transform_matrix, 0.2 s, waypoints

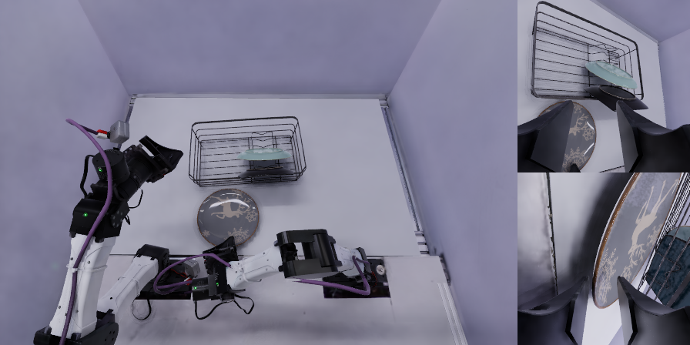R 82 89 28, 79 21 -58, 56 15 81, 28. L 232 225 329, 90 -28 -34, 0 -77 64, 45. Camera -177 -7 962, 49 0 -87, 0 -100 0
right matrix: -0.255 0.562 0.787 0.082 0.967 0.149 0.207 0.089 -0.001 0.814 -0.581 0.028; gripper: 0.028
left matrix: 0.437 0.000 0.900 0.232 0.577 -0.768 -0.280 0.225 0.690 0.641 -0.336 0.329; gripper: 0.045

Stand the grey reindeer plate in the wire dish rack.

right matrix: -0.256 0.563 0.786 0.082 0.967 0.149 0.208 0.089 0.000 0.813 -0.582 0.028; gripper: 0.029
left matrix: 0.437 -0.001 0.899 0.232 0.576 -0.768 -0.281 0.225 0.691 0.641 -0.335 0.329; gripper: 0.044
